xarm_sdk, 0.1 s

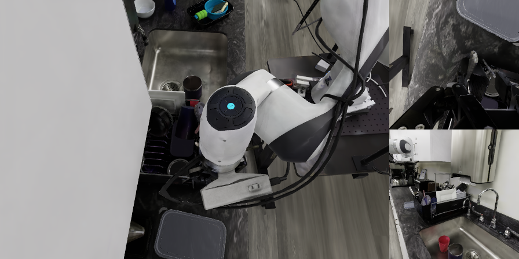R 533 378 271, 0 0 -100, 99 15 0, 44. Camera 598 572 926, -3 -46 -89, -100 7 0
arm.set_servo_cartesian([532.8, 377.9, 270.5, -179.7, 0.2, 98.7])
arm.set_gripper_position(423)

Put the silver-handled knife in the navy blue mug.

arm.set_servo_cartesian([531.9, 378.3, 239.9, -180.0, -0.1, 98.6])
arm.set_gripper_position(424)
